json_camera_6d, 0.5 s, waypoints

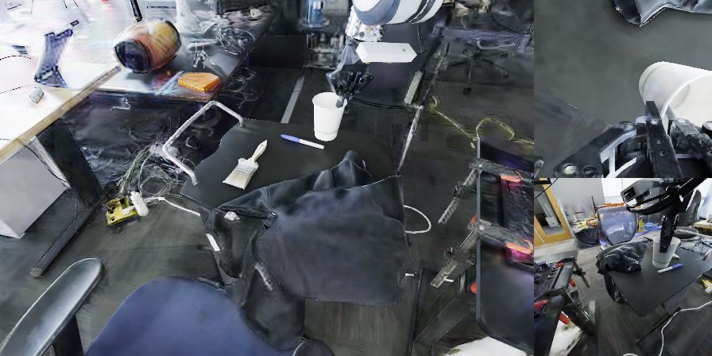R 201 -200 781, -12 75 65, -93 13 -33, 7. Camera 547, -2 -72 -69
{"arm": {"position": [0.201, -0.200, 0.781], "rotation": [0.336, 0.646, -0.686, -0.934, 0.134, -0.331], "gripper": 0.007}}

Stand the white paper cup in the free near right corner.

{"arm": {"position": [0.279, -0.199, 0.794], "rotation": [0.069, 0.691, -0.719, -0.985, -0.069, -0.161], "gripper": 0.007}}
